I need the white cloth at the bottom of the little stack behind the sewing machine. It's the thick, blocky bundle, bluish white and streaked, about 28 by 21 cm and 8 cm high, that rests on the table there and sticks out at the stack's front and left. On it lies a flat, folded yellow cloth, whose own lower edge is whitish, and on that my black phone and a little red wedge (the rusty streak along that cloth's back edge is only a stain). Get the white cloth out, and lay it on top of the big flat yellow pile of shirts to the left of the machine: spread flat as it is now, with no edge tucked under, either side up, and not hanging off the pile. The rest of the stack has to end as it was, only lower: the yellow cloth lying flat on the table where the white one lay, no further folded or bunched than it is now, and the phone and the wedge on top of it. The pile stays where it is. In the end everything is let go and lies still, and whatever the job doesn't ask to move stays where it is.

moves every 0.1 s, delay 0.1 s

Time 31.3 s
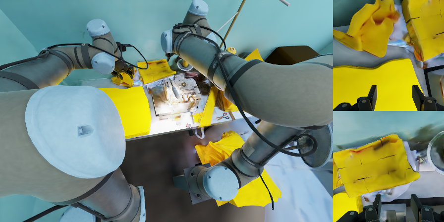C560 R522628416480596521598518511050 L455644389515597520599484504058

R498513512 L509499514500493499500
R498513511499500501500 L509499514500494499500
R498510509 L507500510500495500500
R499509508499500501494 L506500510500495500493
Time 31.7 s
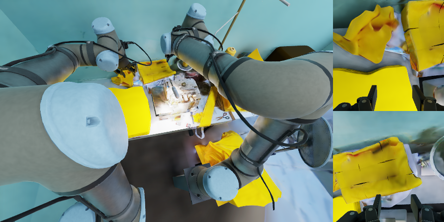C560 R521632420478595521597520511050 L458643394515597521598483512058

R499510509499500500494 L508500511500494499493
R499512512499500501495 L509499514500493499494
R498513511 L509499514500493499500
R498513511 L509499514499494499500
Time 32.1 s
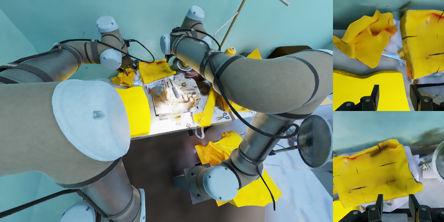C560 R521636423477595520597521511044 L461643398514596523596482520051

R498513511 L509500513499494499500
R499509509 L507501509500495499500
R499510507 L506502509500496500500
R499510507 L506503511500497500500
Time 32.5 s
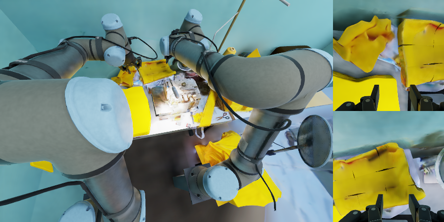C560 R520640426477595520597521511044 L463643402513596523595481526051

R499512508499500501500 L508504513500497500500
R500511508 L507504511500497499500
R500510507 L506503510500497499500
R500510506 L506502509
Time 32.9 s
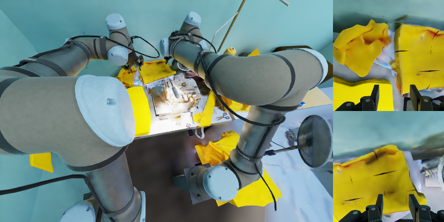C560 R520644429476595519597522511044 L466644407513596524593480530051

R499508506 L506503508500498500500
R500505504 L503502504
R500504503 L502503504
R500505503 L502503504
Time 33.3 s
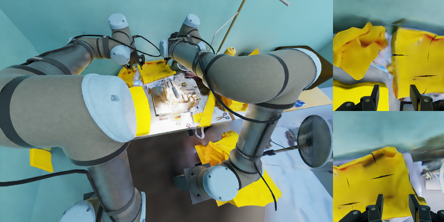C560 R520646430477595519597522511044 L467644409513596524593480531051

R500506503 L503504506
R500506503 L503504505
R500505503 L502504505
R500505502 L502503504
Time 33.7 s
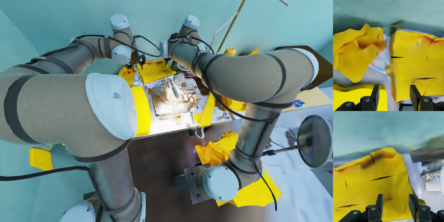C560 R520648431477595519597522511044 L468646411513596524593480531051

R500504502 L502503504
R500504502 L502502503
R500505502 L502503503
R500504502 L501502503
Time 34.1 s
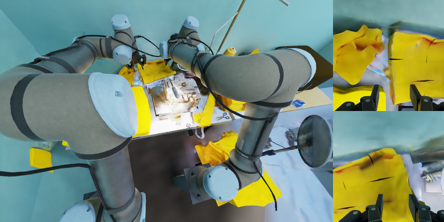C560 R520649432477595519597522511044 L469646412513596524593480531051

R500503502 L501503503
R500503501 L501502502
R500503501 L502502502
R500503501 L502502502
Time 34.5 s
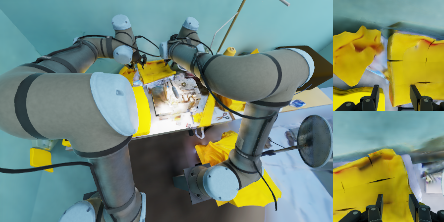C560 R520649432476595519597522511044 L469647413513596524593480531051

R500504501 L501502502
R500503501 L501502502
R500503501 L501502502
R500503502 L501502502
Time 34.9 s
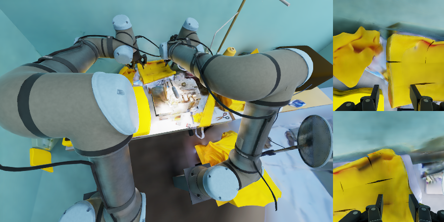C560 R520650432477595519597522511044 L470647414513596524593480531051

R500503502 L501503502
R500503502 L501502502
R500502501 L501502501
hold
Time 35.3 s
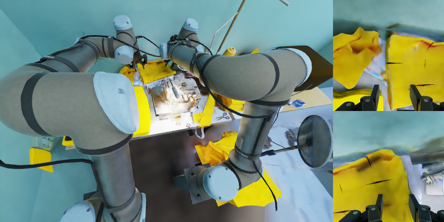C560 R520651433477595519597522511044 L470648414513596524593480531051

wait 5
L501505502
L501510503
L501512504
L501510503
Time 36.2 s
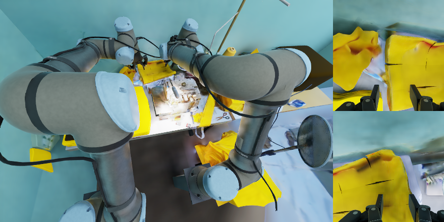C560 R520651433476595519597522511044 L470650415513596524593480531051

L501510502499500500500
L501509502
L501508502
L501507502
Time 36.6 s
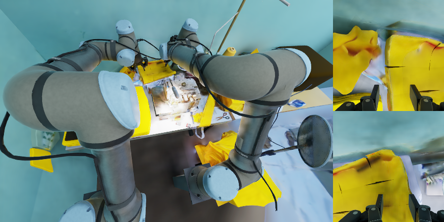C560 R520651433476595519597522511044 L471654416513596523593480531051

L501506502
L501506502
L501505502500501499500
L500505502
